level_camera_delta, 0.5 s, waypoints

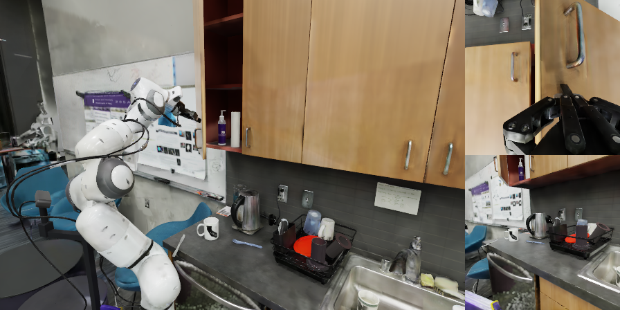R -168 95 1224, 65 48 59, -66 -2 75, 1. Camera 794, 0 22 98, 100 0 0

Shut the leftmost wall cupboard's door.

R621507565499487497500
